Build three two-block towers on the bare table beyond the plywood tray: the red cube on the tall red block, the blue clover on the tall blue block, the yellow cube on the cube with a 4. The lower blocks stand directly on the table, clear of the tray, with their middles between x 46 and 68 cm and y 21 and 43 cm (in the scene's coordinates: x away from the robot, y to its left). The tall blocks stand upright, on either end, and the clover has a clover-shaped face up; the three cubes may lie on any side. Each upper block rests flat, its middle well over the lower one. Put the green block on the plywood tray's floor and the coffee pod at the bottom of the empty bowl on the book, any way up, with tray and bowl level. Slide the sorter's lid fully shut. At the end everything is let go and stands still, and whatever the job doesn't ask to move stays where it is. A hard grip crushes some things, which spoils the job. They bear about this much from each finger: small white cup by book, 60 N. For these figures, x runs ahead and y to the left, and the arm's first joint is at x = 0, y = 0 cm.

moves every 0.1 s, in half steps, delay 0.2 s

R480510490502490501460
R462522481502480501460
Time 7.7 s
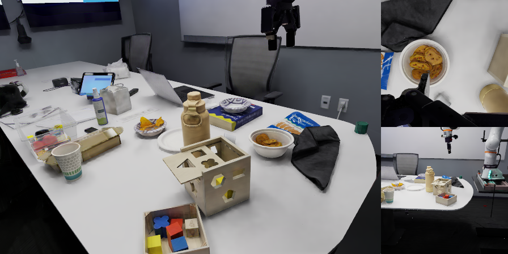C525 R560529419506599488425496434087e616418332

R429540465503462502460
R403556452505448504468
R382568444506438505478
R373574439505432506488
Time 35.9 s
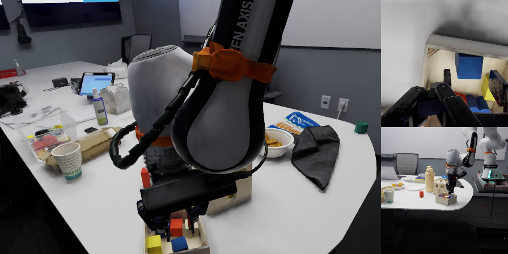C525 R487599336500600501405500469045e555443327

hold
hold
hold
hold
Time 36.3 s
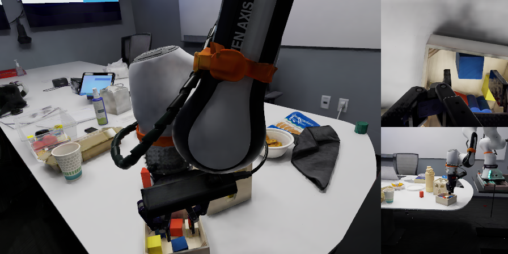C525 R487599337500600500405500470045e555443328

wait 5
R498510499
R496518499
R491526498
R489534501
R488534503
R485530503
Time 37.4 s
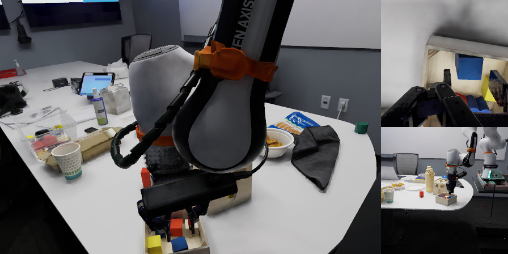C525 R487600336500600500405500469045e555443328

R483524502
R482520501
R480518502
R483518502
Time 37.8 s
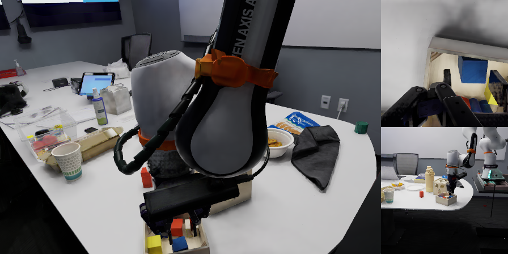C525 R488601336501600500405501469045e554445328

R489514501
R494510501
R497510500
R498514499
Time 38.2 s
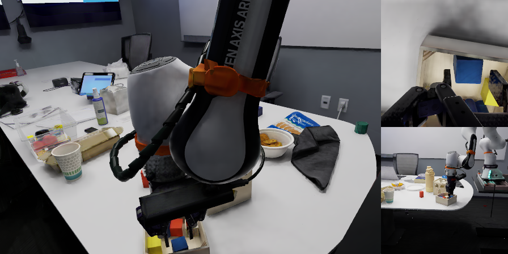C525 R485604337500600501405500469045e552447328

R501518498
R501520498
R503522500
R501520498
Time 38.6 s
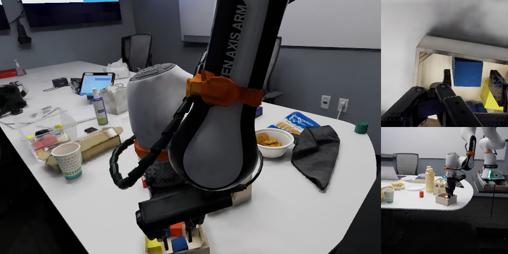C525 R485606336500600501405500469045e551449328

R501516498
R501514498
R501514498
R501510498
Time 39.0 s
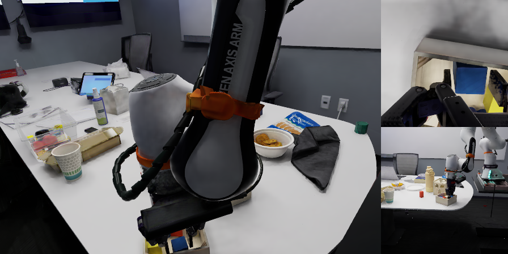C525 R485610336500600501405501469045e549451328

R501506498
hold
hold
R503496500
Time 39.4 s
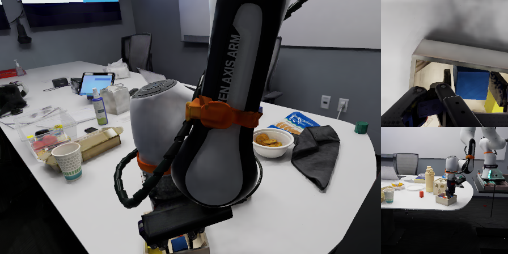C525 R485611336500600501405501469045e548452328

R503494500
R503494500
R503494500
R503494500
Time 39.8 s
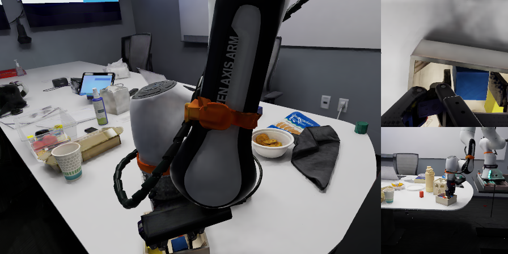C525 R485612336500600500405500470045e548453328

R503494500
R503494500
R503494500
R503494500
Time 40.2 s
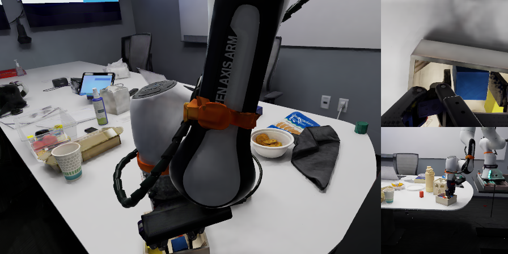C525 R485612336500600500405500470045e548452328

R503496500
R504496498
R506496499
R506498499
R506498499
R506500499
hold
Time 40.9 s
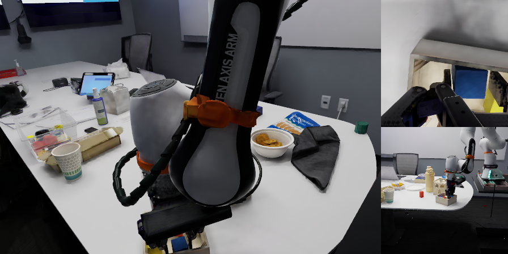C525 R485611336500600500405500469045e548452328

hold
hold
hold
hold
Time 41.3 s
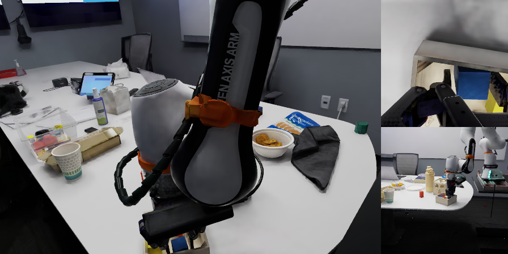C525 R486611336500600500405500469045e548452328

R500500500500502500460
R500500500500502500460
R500500500500502500460
R500500500500502500467
R500500500500500500471
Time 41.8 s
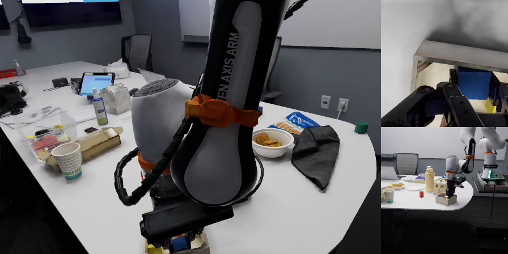C525 R486611336500600500405500470030e548452328

R500500500500500500471
R500500500500500500471
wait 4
R504480501
R510458503
R512430504
R512408504
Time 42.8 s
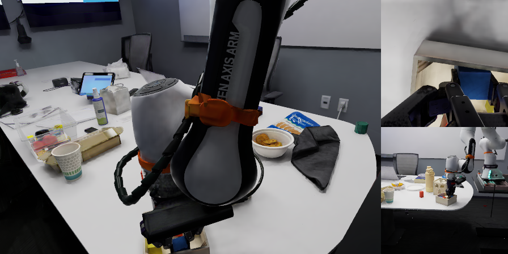C525 R486610336500600500405500470029e550450328

R502390520500498497490
R491382534502494497490
R458410571502482497490
R430442603502470497490
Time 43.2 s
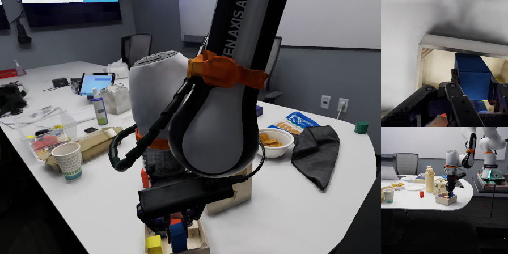C525 R484597338499600499404498471029e555443330

R411482628502462497490
R397510645504460495490
R392530646504458495490
R388542641504458495490
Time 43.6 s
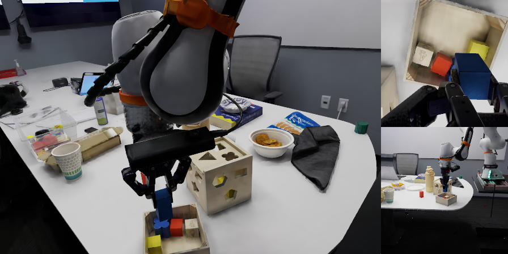C525 R475587353498600499410498457029e558441335

R391548628501460496490
R395548619501462496490
R407556600501468496490
R419566584502470497490
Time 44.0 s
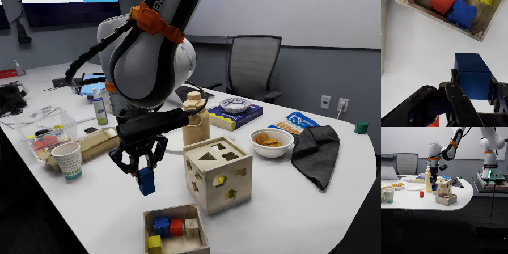C525 R463589372498600499419498441029e551450344

R439582559504478495490
R454594540504486495490
R469596524502492494490
R475590516501494496490
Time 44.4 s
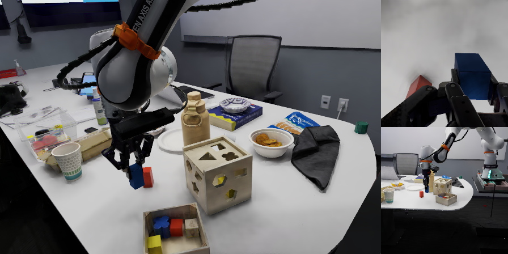C525 R455596382499600499425498433029e546460350

R480578512502494497490
R482568514
R482550514
R482536514
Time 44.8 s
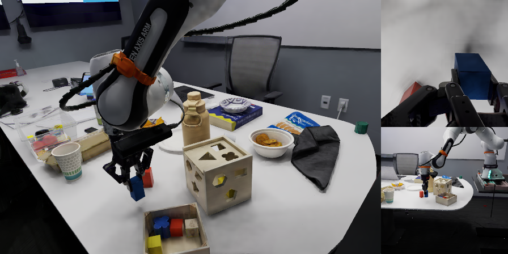C525 R454606382501600499426500433029e542468351

R483526515
R485520513
R487520513
R490520510
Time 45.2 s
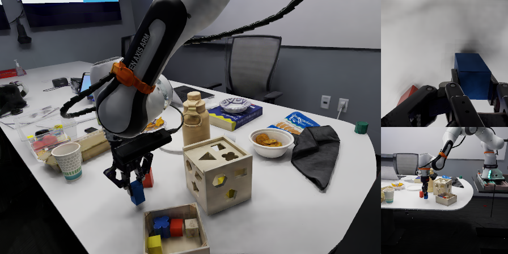C525 R453608382501600499426500432029e541471352

R492516507
R495510504
R496506502
R498506499
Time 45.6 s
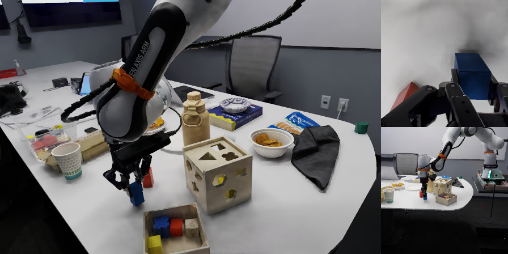C525 R452611384501600500427501431029e540473352

R501506498
R503508500
R503506500
hold
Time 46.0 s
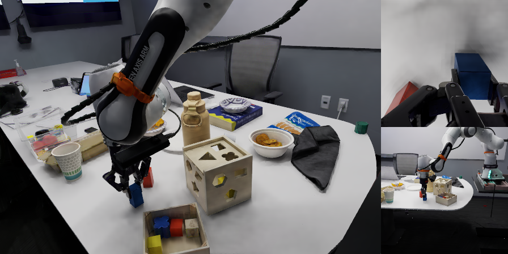C525 R452612384500600500428500431029e540475353

hold
R504500498
R504500498
R504500498
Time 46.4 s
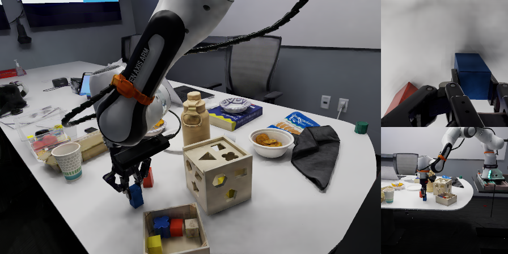C525 R451612384500600500428500431029e540475353

R504500498
R504500498
R504500498
R504500498
R504500498
R504500498
R504500498
R504500498
R504500498
R504500498
R504500498
R504500498
R504498498500500500523
R504498498500500500523
R504498498500500500523
R501496498500500500516
R497492500500500500507
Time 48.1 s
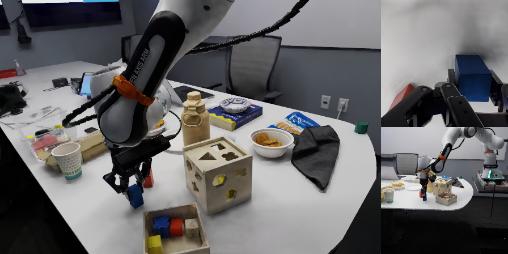C525 R452613384501600500428501431046e540475353

R496490502
R496490502
R496492502
R497494500
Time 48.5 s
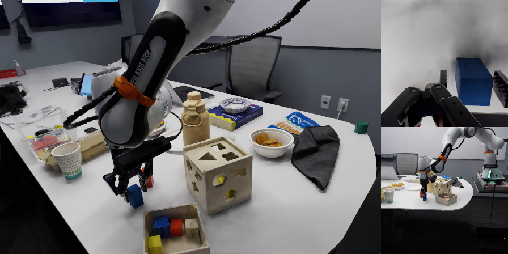C525 R452613384500600500428500431053e540475353

hold
hold
hold
R508480499
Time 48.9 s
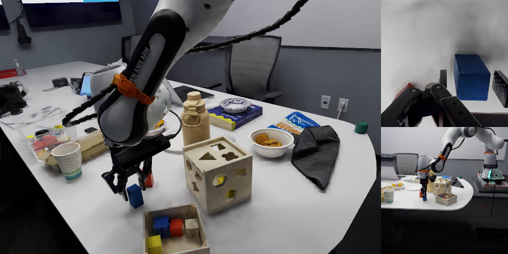C525 R452612384500600500428500431053e540473353

R515460497
R516432495
R519408495
R535400474498512499500
R552400456500524497500
R574434421500544497500
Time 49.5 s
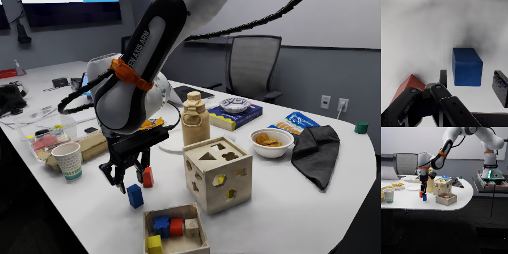C525 R451602384499600500427499431053e543467351

R591468393500562497500
R599494382500568497500
R602508385502570501500
R594508401503564502493
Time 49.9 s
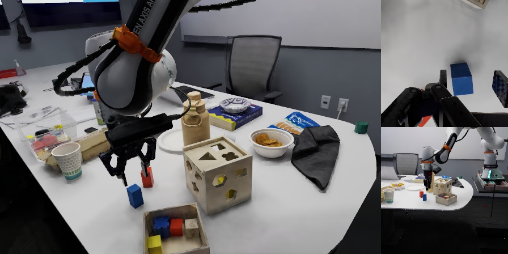C525 R460594371501600499413500450053e547456345

R587504418503558502493
R566508445503546502493
R546516467502534504500
R524512488502522504500
